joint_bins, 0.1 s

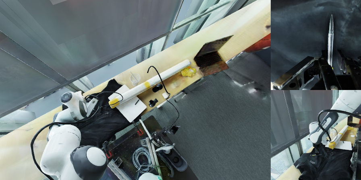R joints 31 64 -22 -82 31 140 -39, 672 145 27, -2 0 -100, -57 82 1, 25. Camera 336 -93 986, 27 -18 -94, -51 -86 2

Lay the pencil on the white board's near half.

128 128 128 128 128 128 128 68
